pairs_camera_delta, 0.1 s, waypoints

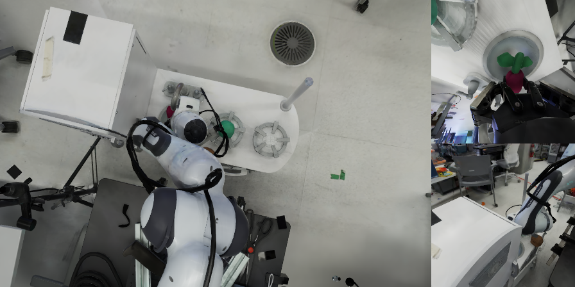R -150 -99 1322, -28 -19 94, -81 57 -12, 44. Camera 1351, 0 -8 -100

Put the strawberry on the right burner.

position x=-1 y=-2 z=-2 rotation rx=+0.9 ry=+0.2 rz=+0.5 grip=-40
